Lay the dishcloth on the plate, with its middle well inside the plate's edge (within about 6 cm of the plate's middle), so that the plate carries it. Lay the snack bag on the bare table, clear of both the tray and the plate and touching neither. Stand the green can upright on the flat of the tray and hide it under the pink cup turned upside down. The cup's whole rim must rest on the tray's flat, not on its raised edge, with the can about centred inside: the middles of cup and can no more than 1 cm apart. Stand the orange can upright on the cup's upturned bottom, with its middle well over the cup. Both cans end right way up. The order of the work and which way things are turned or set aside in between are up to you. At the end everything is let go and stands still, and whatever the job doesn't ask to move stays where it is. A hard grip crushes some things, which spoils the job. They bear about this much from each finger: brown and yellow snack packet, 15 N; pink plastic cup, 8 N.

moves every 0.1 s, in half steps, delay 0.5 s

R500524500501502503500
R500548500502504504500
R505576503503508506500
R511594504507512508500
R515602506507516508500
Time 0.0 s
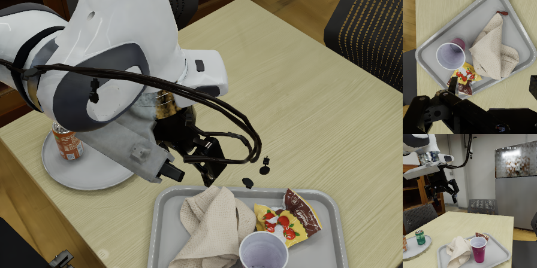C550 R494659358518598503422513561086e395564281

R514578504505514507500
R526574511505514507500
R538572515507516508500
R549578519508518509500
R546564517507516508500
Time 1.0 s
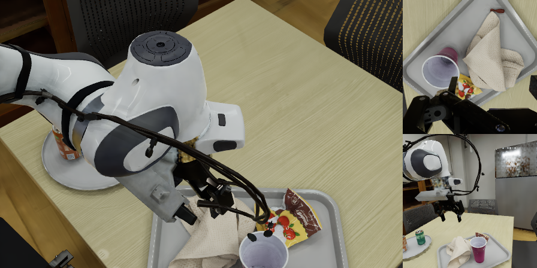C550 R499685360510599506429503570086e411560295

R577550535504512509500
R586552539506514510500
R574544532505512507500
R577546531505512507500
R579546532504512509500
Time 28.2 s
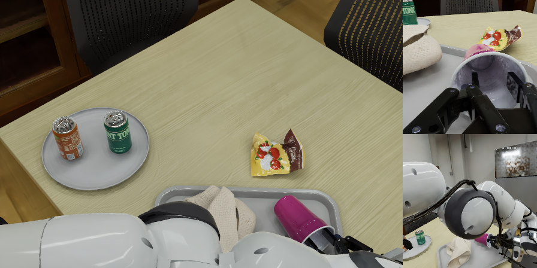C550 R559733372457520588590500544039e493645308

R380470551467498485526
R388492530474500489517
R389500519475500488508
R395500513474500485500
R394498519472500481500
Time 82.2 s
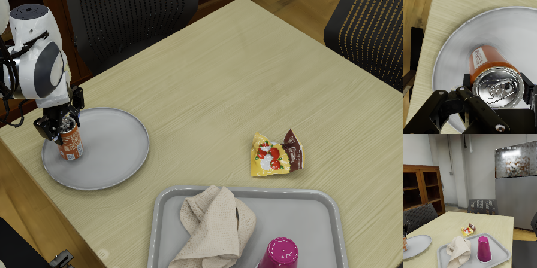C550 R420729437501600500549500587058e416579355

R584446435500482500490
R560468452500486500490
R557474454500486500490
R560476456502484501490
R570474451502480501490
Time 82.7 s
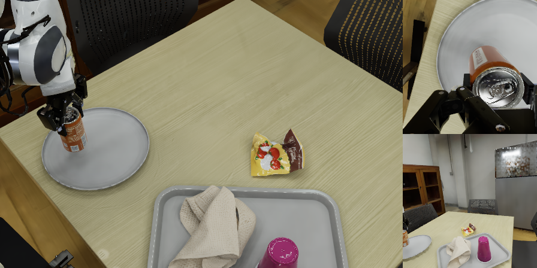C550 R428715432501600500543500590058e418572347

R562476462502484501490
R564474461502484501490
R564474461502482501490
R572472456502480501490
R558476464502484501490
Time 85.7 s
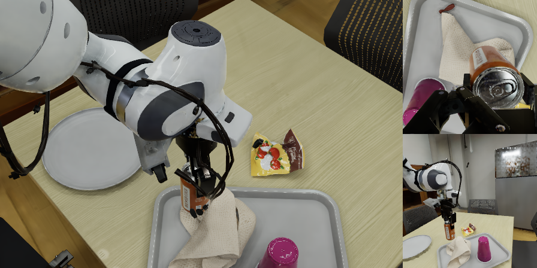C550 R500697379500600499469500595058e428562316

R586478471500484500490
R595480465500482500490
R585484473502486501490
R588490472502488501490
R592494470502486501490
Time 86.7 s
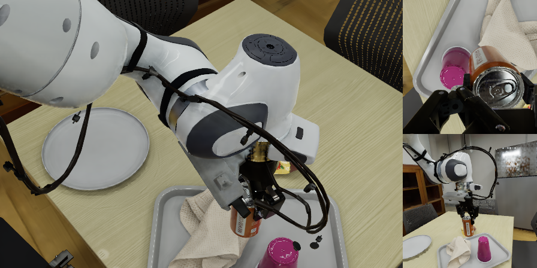C550 R522690362500600500449500586058e433563314

R559524495500496500490
R551524500
R544522505
R539522509
R537520512
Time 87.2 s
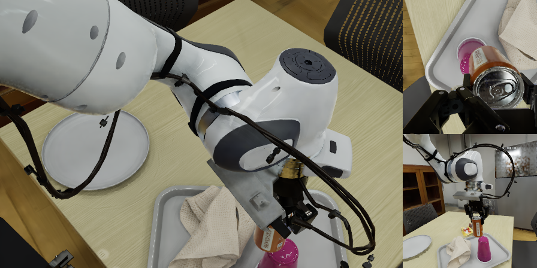C550 R532691355500600500444500583058e437564316

R537514512
R537516512503502495490
R537518512503502495490
R537514512503500495490
R537510512503500495490
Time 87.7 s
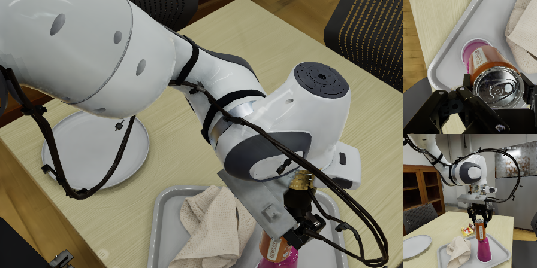C550 R533695354498600499443500582058e441566319

R537506512504500493490
R537504512504502493490
R536502514504502493490
R534502513503502495490
R529504510
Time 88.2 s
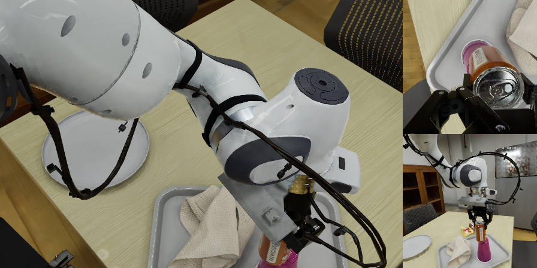C550 R533698354497600499443500582058e442567320

R521504508
R513504505
R505502503
hold
R497496501
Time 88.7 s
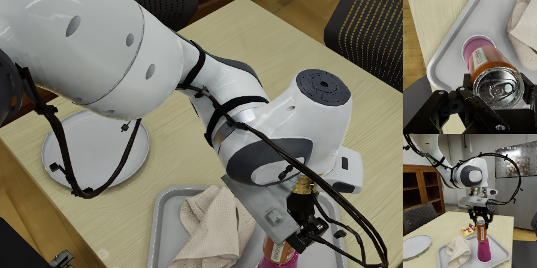C550 R536698355499600500444500583058e443567321

R496496500
R496496500
R496496500
R496496500
R496496500
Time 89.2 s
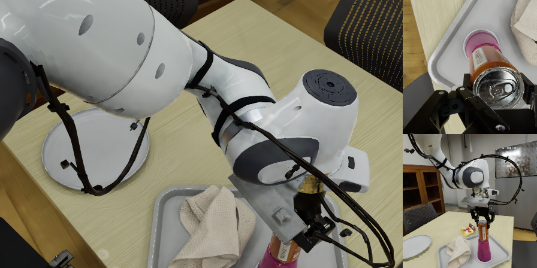C550 R539698356500600500444500583058e444568322

R496496500
R496496500
R496496500
R496496500
R496498500
R494498499
R494500499
R495500497
R495502497
R497500498
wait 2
R500500500500500500528
R500500500500500500528
R500498500500500500528
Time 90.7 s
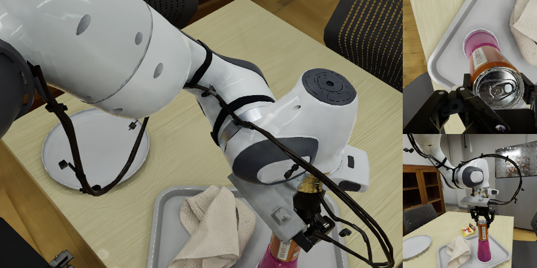C550 R538698355500600500444500583058e444568322

R498500499500500500521
R499480497499500502512
R498462496
R481426501
R467398501
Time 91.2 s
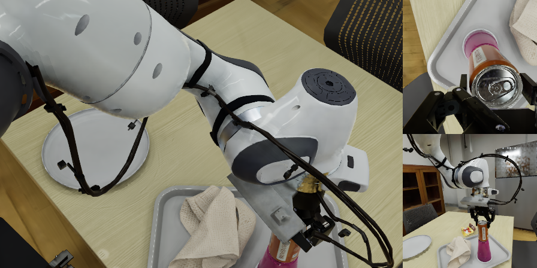C550 R538698356500600501444500583074e444568321

R440416507
R419444513
R400478516
R420500511
R419506508
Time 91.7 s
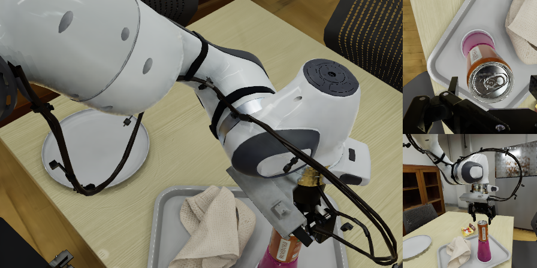C550 R536690356499600501443498582086e440566318

R419506508
R412504512498504496500
R433502512499504495500
R432506514500504493500
R429512514501504494500
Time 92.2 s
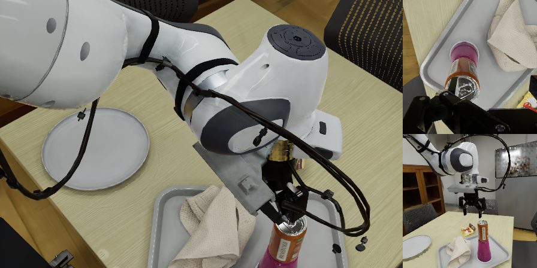C550 R522682358498600501442498582086e429561309

R419520516501504494500
R439516513501504494500
R446534513501504494500
R452550511501504494500
R449568512501504494500
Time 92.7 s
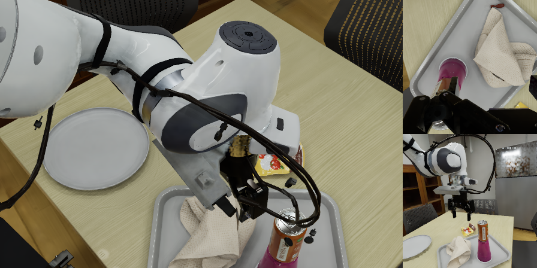C550 R507683360497600500442499581086e422560303

R463556511499504495500
R480564511499504495500
R493576512500506496500
R500592512500506496500
R503582511499506497500
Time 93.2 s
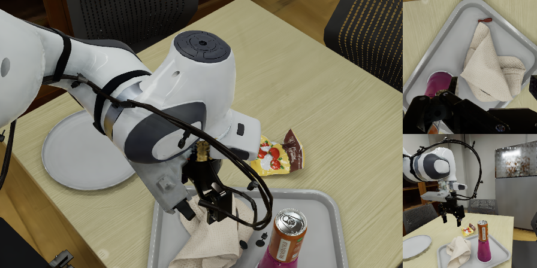C550 R495690361498600500442498581086e418559301

R506580513
R510572515
R513566514
R511560513
R512554511
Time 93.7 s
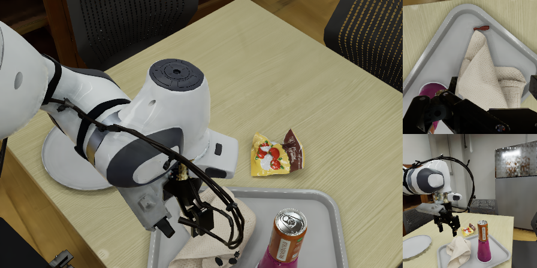C550 R490701361499600500442499581086e421560304

R512540511
R512534511
R514530513
R514530513
R514532513
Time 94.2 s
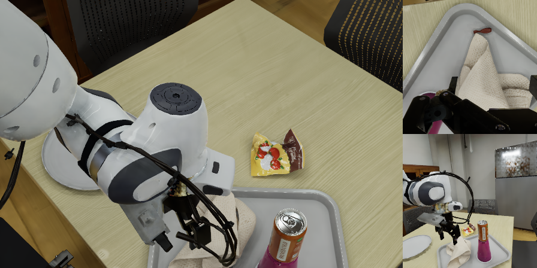C550 R490711362499600500443499582086e427561312

R514534513
R512532511
R514526513
R514520513
R514514513
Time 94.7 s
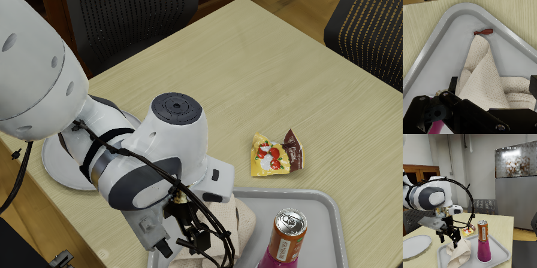C550 R490715361499600500444499583086e430562316

R515512514
R515512514
R513512510
R510510506
R506506501
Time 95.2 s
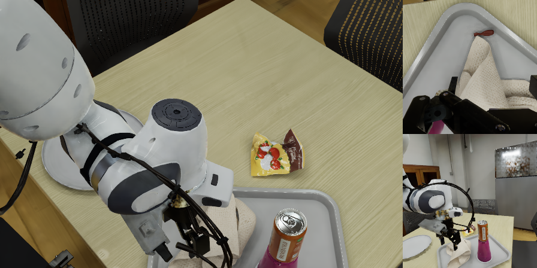C550 R489717361499600500444499583086e432563318

R505502499
R502498497
R502496497
R499496497
R498496499
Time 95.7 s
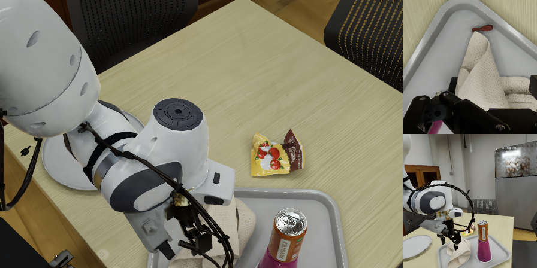C550 R491719363500600500444500583086e433564320

R497496501
R497496501
R498496499
R498496499
R498496499
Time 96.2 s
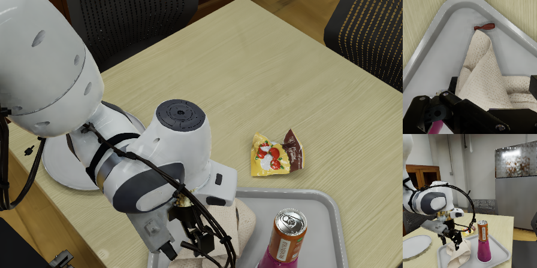C550 R492719363500600500444500583086e434564321

R498496499
R498496499
R498498499
R497498498
R497500498
R497500498
R495500497
R493518496
R492536498
R493564500
R495592504498496499500
R497600505
R502610504
R509614505
R514602508
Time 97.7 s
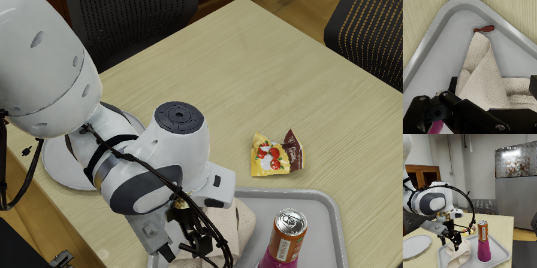C550 R491720362500600501444499583086e435565323

R513592510
R512574511
R511560513
R508546514
R506538513
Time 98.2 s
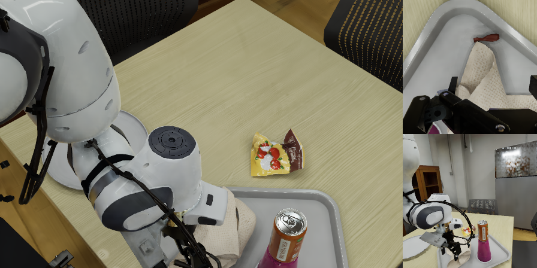C550 R489735361500600500443500582086e443572332

R505532512
R505526512
R503522511502500501460
R503520511502500501460
R503520511502500501460
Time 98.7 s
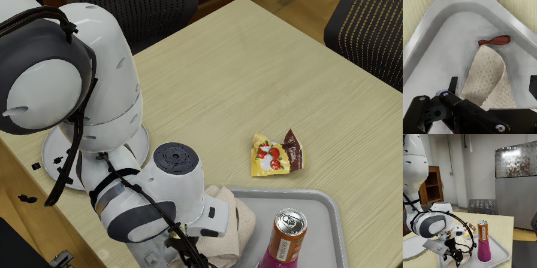C550 R490743361500600499443501582086e450578337

R503520511502500501460
R501520510502500501460
R501516505502500501460
R500512504500500500460
R499512502499500502460
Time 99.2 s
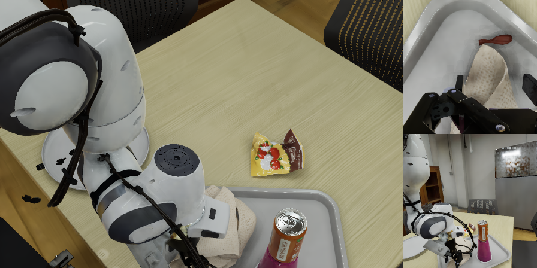C550 R490744362500600499443501582064e452579338

R497512501499500502460
R497512501
R497512501
R497512501
R497512501
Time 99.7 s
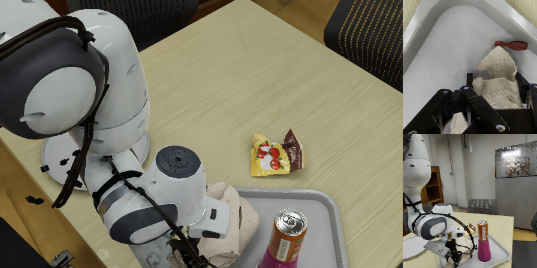C550 R490745363501600500443500582051e452579338

R497496501
R497478501
R496444502
R495408501
R488374505
R480350507
R462344513
R451344518
R442364520
R442384520
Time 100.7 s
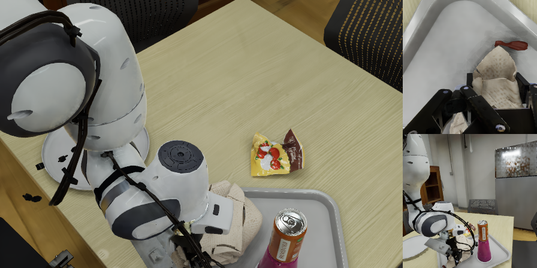C550 R493739364501600500442500582051e448575334

R452422507
R465454493
R474478485
R480488483
R481490484
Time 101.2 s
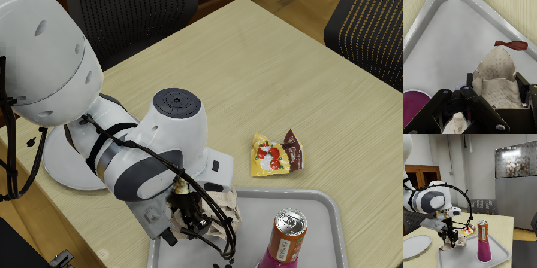C550 R489715371501600501441499581051e433564322

R483490485
R485488489
R490490494
R495492497
R498496499
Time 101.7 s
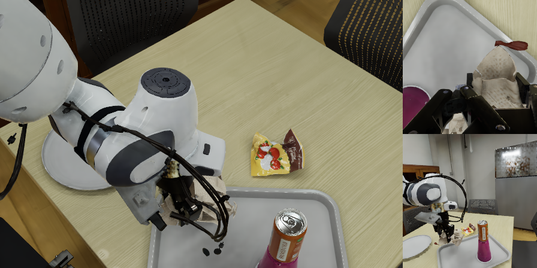C550 R487710371500600501442499581051e427562315

hold
hold
hold
hold
hold
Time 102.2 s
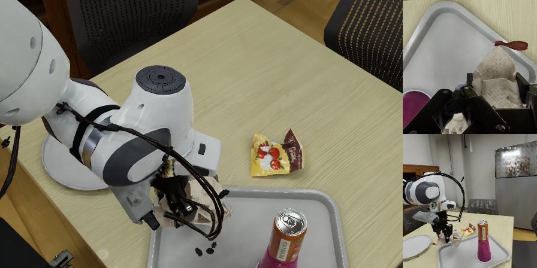C550 R485709370500600500443500582051e426561313

hold
hold
hold
hold
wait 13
R485500514
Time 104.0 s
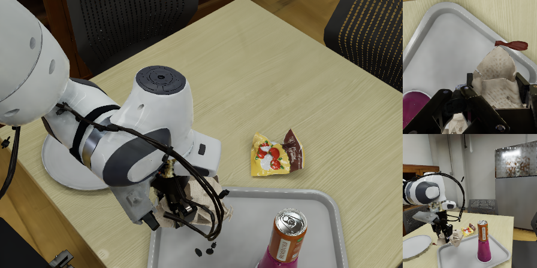C550 R485709370500600500443500582051e426561314

R468500528
R447500548
R431500559
R426500563
R424500562
R425502561
R426502563
R425502565
R427502566
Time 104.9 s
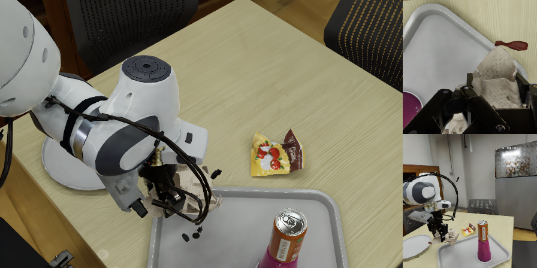C550 R477709378500600500442500581051e425561315

R426502568
R447502548
R447502548
R443502550
R432502558
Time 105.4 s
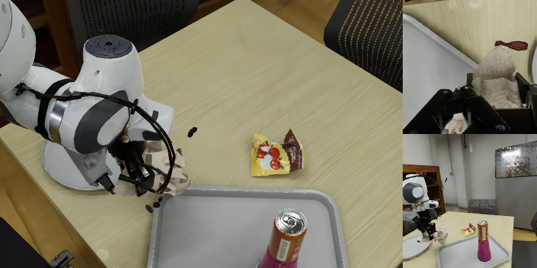C550 R463709390501600500441501581051e422561318

R444502544
R442502545
R438502547498504503490
R430500557498504503490
R444502541498504503490
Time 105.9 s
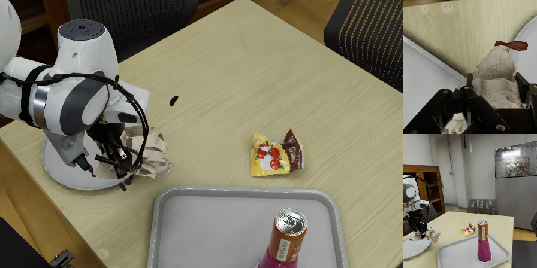C550 R453709400501600501441500581051e421562322

R442502545496504502490
R441504546496506502490
R431502555496506502490
R426514559
R425526561
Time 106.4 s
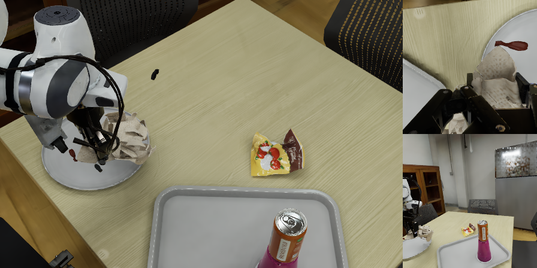C550 R442709410501600502441499581051e420563327

R431536559
R447558548
R459576539
R469590533
R480600526
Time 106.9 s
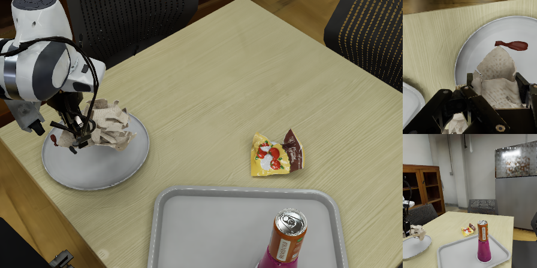C550 R430709420500600502442498582051e419566334

R489598519
R496590511
R502570508
R503558506
R503546506
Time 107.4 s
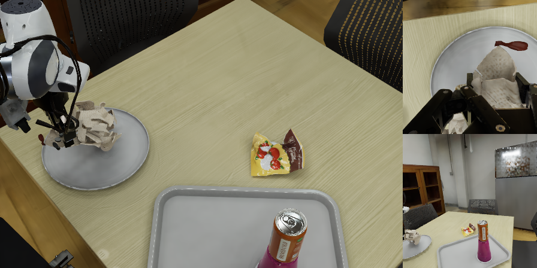C550 R421722427500600500442500582051e419572346

R503538506
R501532505
R502526504
R502524504
R502522504
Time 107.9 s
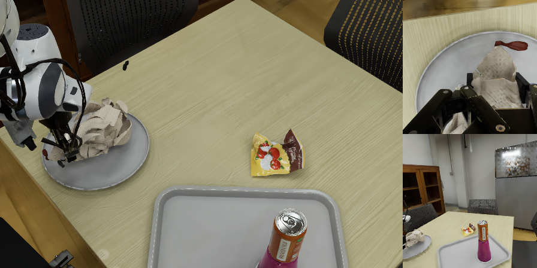C550 R420735428499600499442500582051e420580356

R502522504
R502520504
R502514501
R502508501
R502504501
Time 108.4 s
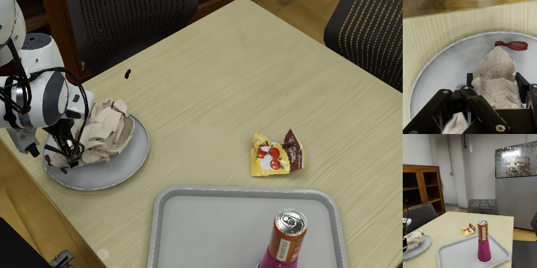C550 R420740428499600499442500582051e420583360

hold
hold
hold
hold
hold
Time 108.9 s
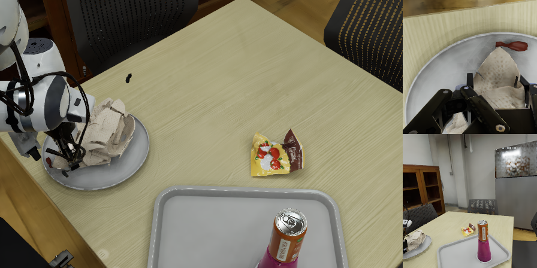C550 R420742428499600499442500582051e420585361

hold
R501500498500500500535
R501498498500500500535
R501498498500498500535
R499496497500498500528
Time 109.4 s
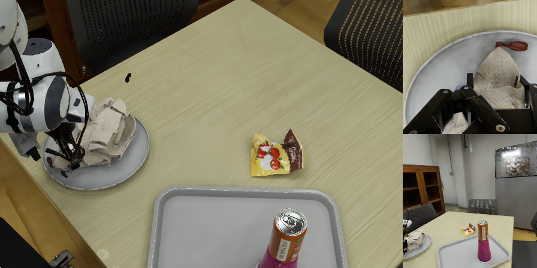C550 R420742429500600500443500582051e420585362

R499480497500500500519
R499462497500500500510
R499424497
R499390495
R498362487
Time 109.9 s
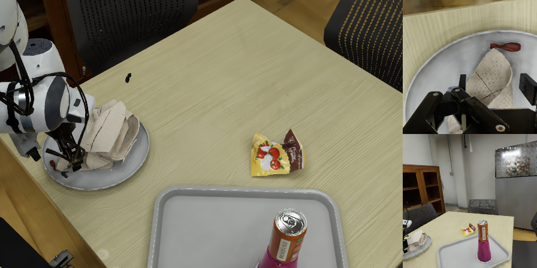C550 R421742429500600500443500582076e420584361

R495346481
R492352474495500504500
R492366470495500504500
R493410468495498504500
R494448471494496506500
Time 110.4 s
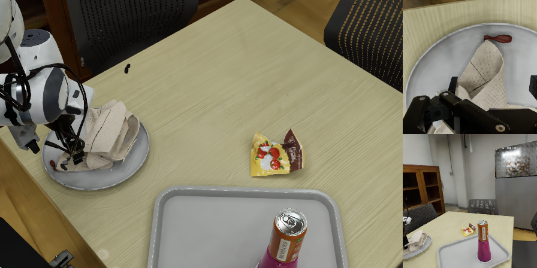C550 R421733431502600502443499582086e419580356

R493476473494496506500
R493490475494496506500
R493492480494496506500
R494490483494496506500
R495488488497496505500
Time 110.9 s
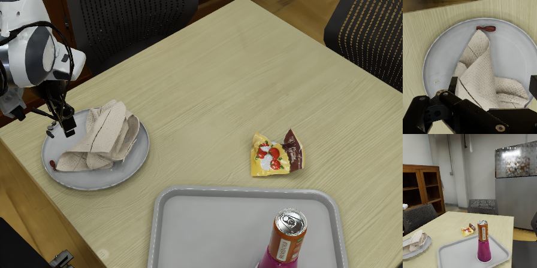C550 R421712431503600503444499583086e417570343

R498488492
R499492495
R498496496
hold
hold
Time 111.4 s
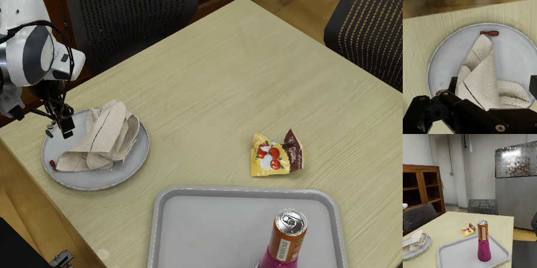C550 R421712429501600500443500582086e417569341

hold
hold
hold
hold
hold
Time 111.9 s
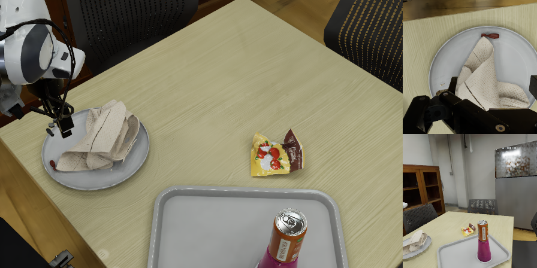C550 R420711428500600500442500582086e417568340

hold
hold
hold
hold
hold
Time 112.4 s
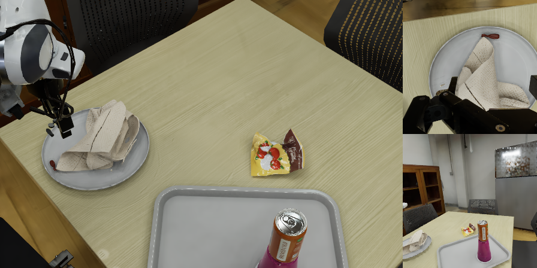C550 R420711428500600500442500582086e417568340

hold
hold
hold
hold
hold
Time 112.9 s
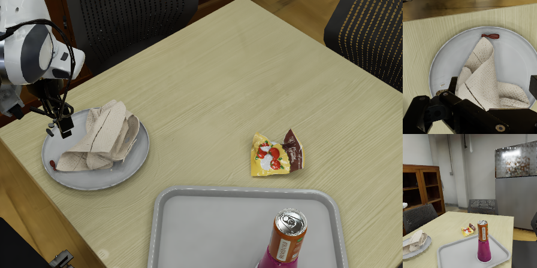C550 R420711428500600500442500582086e417568340

hold
hold
hold
hold
hold
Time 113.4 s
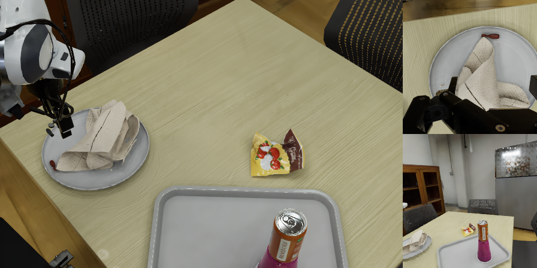C550 R420711428500600500442500582086e417568340

done
